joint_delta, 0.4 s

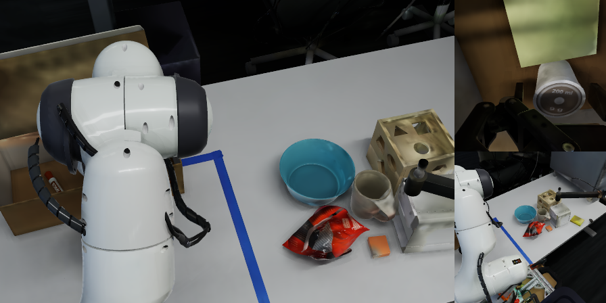R joints -16 37 7 -118 -23 170 18, 640 -73 30, 26 -3 -97, 15 99 0, 72. Camera -249 -48 1129, 59 -18 -79, -29 -96 0

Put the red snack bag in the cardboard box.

R500496500499495502505501
